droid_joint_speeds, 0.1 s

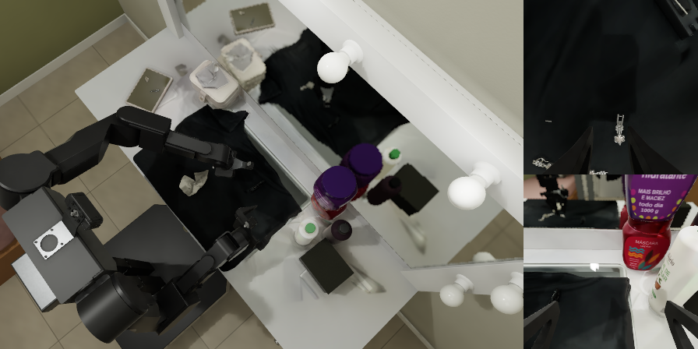R joints 2 5 -2 -113 -5 0 43, 440 -236 169, 93 -2 -36, -1 -100 2, 99. L joints 55 -12 -83 66 59 5 -69, 485 11 29, 9 -9 -99, -77 -64 -1, 32. Camera 301 -384 1367, 19 22 -96, 75 -66 0

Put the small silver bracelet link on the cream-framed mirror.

[0.00, 0.00, 0.00, 0.00, 0.00, 0.00, 0.00, 0.01, 0.02, 0.03, -0.19, -0.10, 0.11, -0.01, 0.11, 0.68]
